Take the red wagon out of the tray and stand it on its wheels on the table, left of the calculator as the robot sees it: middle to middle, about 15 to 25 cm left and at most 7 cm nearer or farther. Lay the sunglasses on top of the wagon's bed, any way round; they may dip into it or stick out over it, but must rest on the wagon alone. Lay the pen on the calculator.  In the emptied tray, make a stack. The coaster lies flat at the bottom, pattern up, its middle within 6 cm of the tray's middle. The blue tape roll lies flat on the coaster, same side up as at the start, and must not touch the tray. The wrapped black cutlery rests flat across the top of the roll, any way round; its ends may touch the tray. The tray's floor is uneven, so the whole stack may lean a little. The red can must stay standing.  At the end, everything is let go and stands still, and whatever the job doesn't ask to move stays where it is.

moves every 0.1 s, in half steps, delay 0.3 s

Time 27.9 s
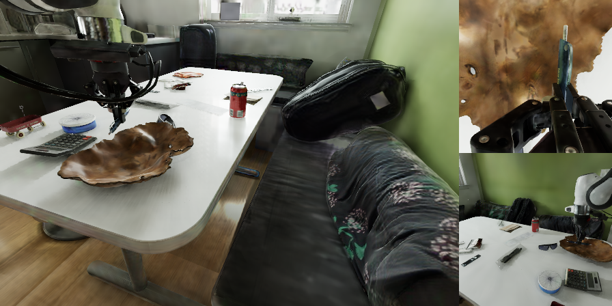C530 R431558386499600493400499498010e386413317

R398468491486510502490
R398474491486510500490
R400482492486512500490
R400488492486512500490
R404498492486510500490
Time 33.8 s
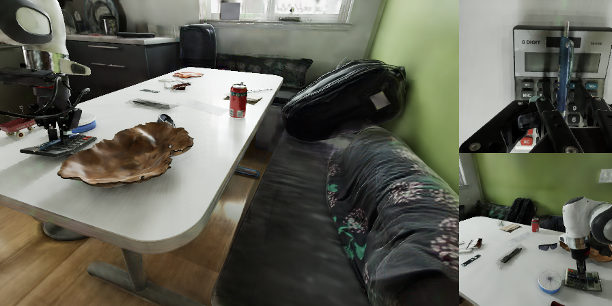C530 R387577387496597476401499516032e380419331

R478430525
R465432543495504491500
R454442557491510482500
R450454571488514472500
R453464575488516464500
R461474579486516459500
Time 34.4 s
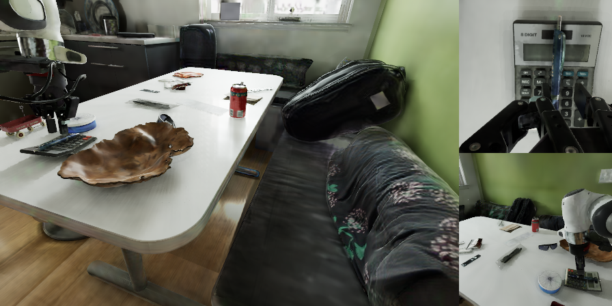C530 R385569391499597477401503516032e376416329

R466486582487518457500
R472494585487518455500
R474500587487518453500
R471504589489518454500
R469506590489518454500
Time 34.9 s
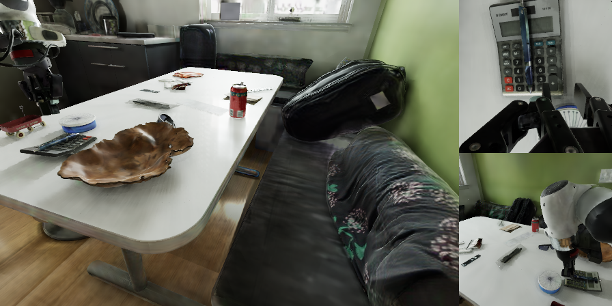C530 R375562403520594473407527524032e368418334

R469510590491518454500
R469512590491518454500
R481514568491514466500
R481516564493512468500
R485518556493512470500
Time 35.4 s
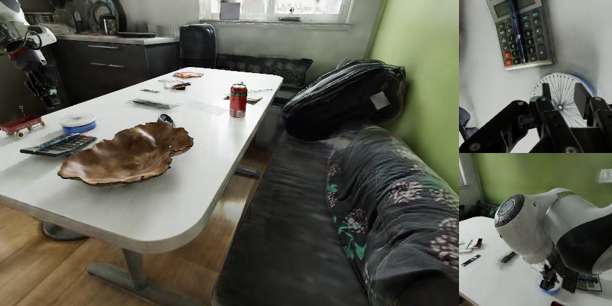C530 R369560417543584468421552532032e358429346

R485514552493510470500
R487512540493508479500
R487518532492506485500
R492520525493506491500
R494518521493506493500
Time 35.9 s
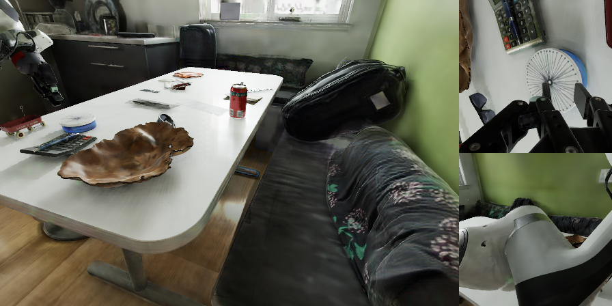C530 R365562428557574465435567536032e350443355

R495518517493506495500
R494516513493504495500
R492516513493504495500
R492516511493504495500
R493514507492504497500
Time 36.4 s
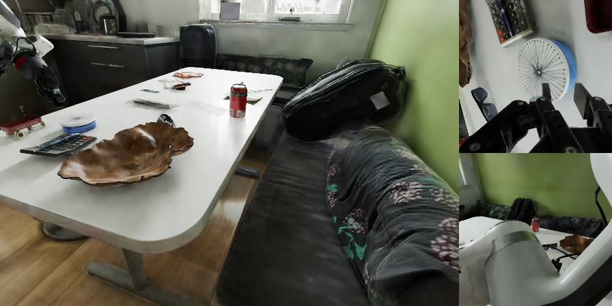C530 R363565432560571464440570538032e346452358

R495510503492504497500
R498506500492504499500
R501502496492504499500
R501500494492502499500
R499500494492502501500
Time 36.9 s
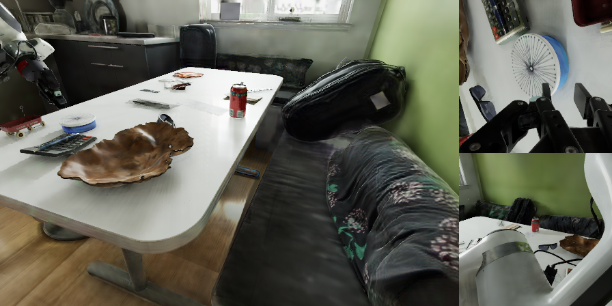C530 R362567435562570464442572538032e345457360

R499502496492502501500
R496504497494500501500
R496504497495500503500
R494504497
R496500497
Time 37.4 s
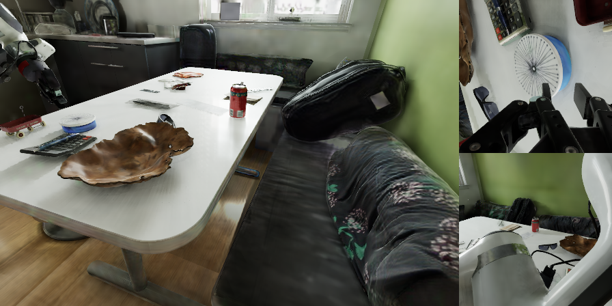C530 R362567435563568462443573538032e344459361

R496498497
R497498495
R497500495
R497500495
R499500496
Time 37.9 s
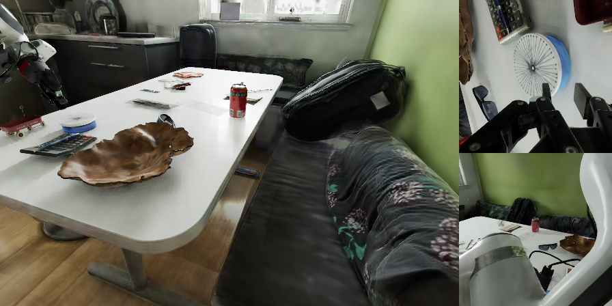C530 R362567435563568461443574536032e344460361

hold
hold
hold
R512516488
R521528481
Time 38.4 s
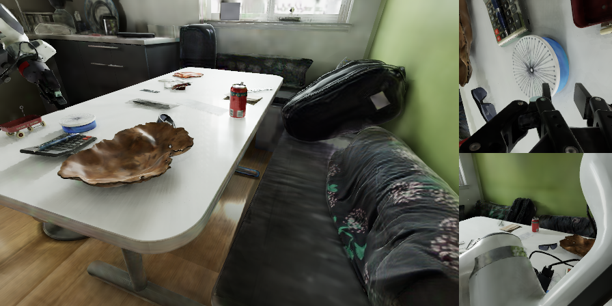C530 R362568434562568461442573536032e344460361

R528540476
R524536480
R523534484
R520528487
R518524491
R517520493506498499500
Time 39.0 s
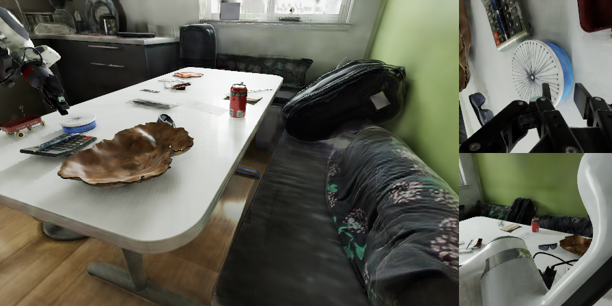C530 R365572431561568459442574535032e346460361

R515516494507498497500
R517514495507498497500
R517514495507498497500
R519514497507498497500
R516512499507498495500
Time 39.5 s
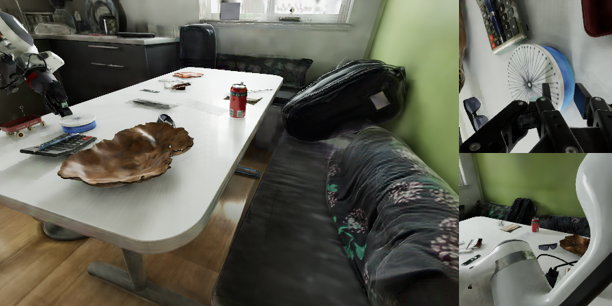C530 R368575429560568458441573535032e347460362

R516510501507498495500
R514510500507496495500
R514510500507496495500
R514510500507496495468
R514510500507496495468
R514510500507496497470
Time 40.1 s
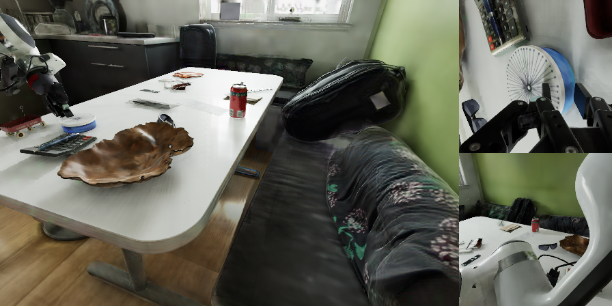C530 R368577428560568458441573535032e348460362

R510518502507496497479
R510520500507496497481
R510520500505498497481
R510520500504498499481
R510520500
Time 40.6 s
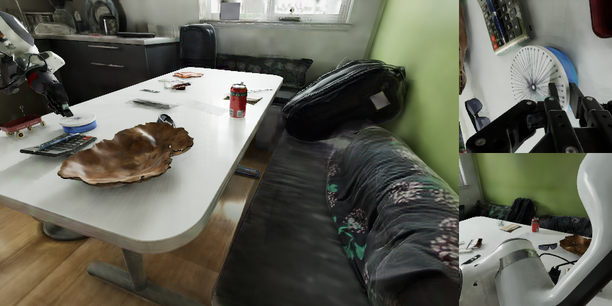C530 R369575428560568458442573535019e348459361

R510520500
R510520500
R510520500
R510520500
R510520500
R510520500
R510520500
R510520500
R510520500
R510520500
R510520500
R510520500
R510520500
R510520500
R510520500
R510520500
R510506500
R510494500
R514468498
R517440497
R521402493
R526372488502498498482
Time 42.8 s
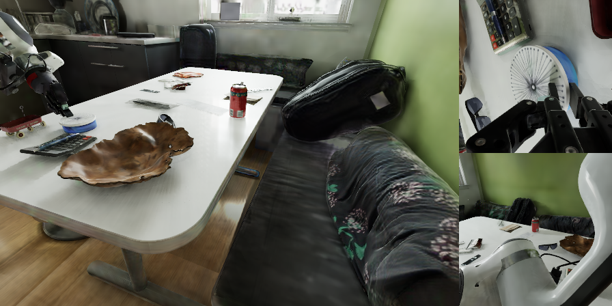C530 R369575428561568459442573536019e348457361

R525350486500498500484
R521338481498498500487
R534366463498504500490
R548398445498510502492
R563436427498516502492
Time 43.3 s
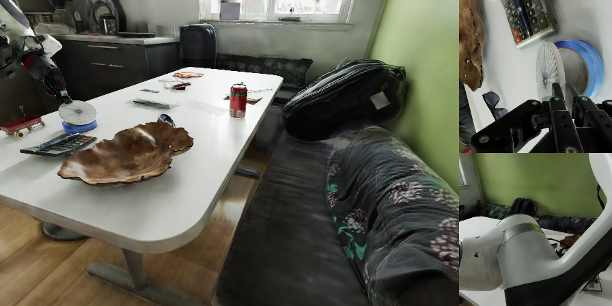C530 R372561429561569461442572538009e350447357

R572462419497520504492
R574476419499522504492
R570484422501522506492
R565486426503524505492
R563484427505524505492
